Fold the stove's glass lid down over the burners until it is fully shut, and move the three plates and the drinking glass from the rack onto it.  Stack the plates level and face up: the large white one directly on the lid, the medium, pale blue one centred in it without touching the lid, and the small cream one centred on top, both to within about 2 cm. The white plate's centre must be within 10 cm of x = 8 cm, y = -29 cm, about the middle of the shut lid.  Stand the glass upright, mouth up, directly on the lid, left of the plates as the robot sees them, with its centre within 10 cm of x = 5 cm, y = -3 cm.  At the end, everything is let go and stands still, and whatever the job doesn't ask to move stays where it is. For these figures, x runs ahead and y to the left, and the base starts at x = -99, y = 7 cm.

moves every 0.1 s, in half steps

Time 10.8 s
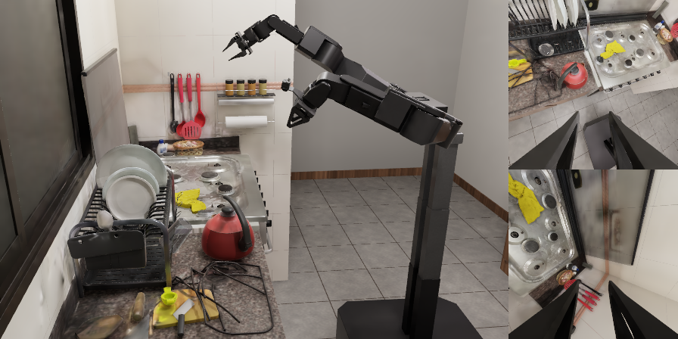C520 R472572785419558508443418506040e581564782 L529608650444576533525478594040e624588599

B520497501
B520497501
B521497501
B521497501
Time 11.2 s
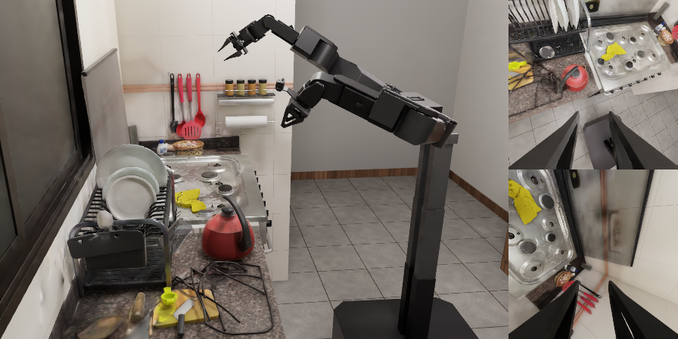C520 R467572785419558507443418506040e576564782 L524608650444576533525478594040e619588599

B521497500
B521497500
B521497501
B520497501
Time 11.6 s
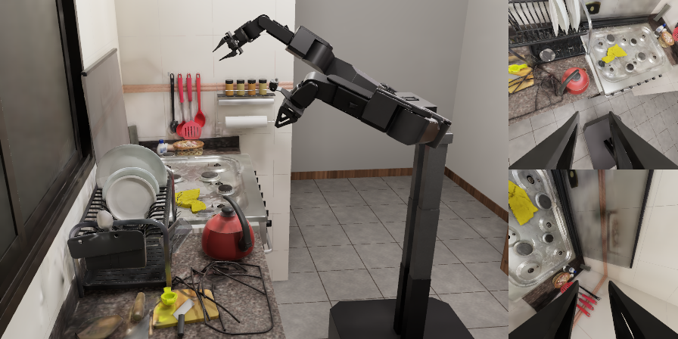C520 R462572785419558507443418506040e571564782 L520608650444576533525478594040e614588599

B520497501
B520497501
B520497501
B521497501
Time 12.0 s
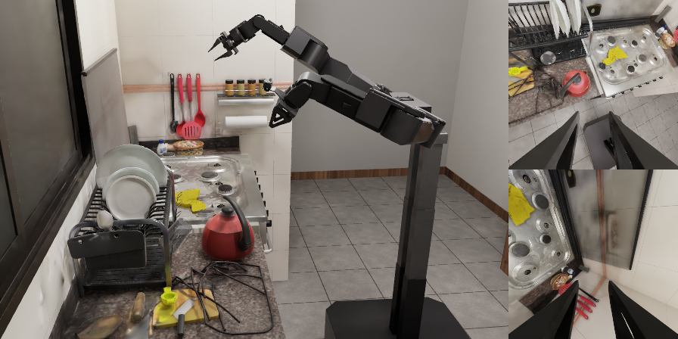C520 R457572785419558507443418506040e566564782 L515608650444576533525478594040e610588599

B521497501
B521497501
B521497500
B520497500
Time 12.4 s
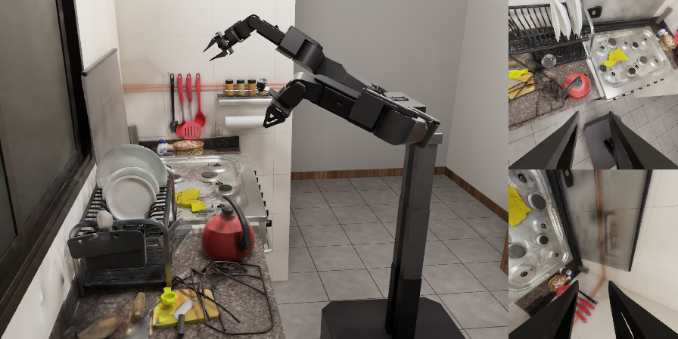C520 R452572785419558507443418506040e561564782 L510608649444576532525478594040e605588599

B520497501
B520497501
B520497501
B521497501
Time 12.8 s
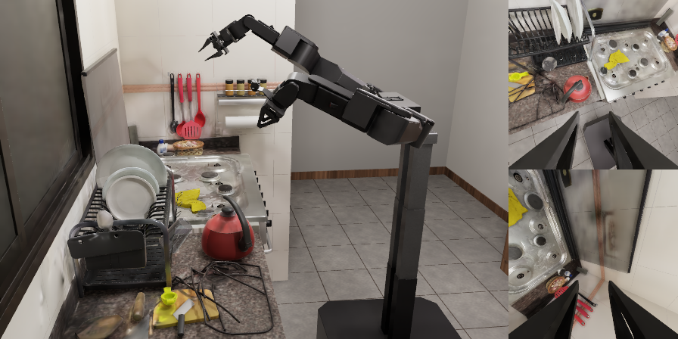C520 R447572785419558507443418506040e557564782 L505608649444576532525478594040e600588599

B521497501
B521497501
B521497501
B521497500
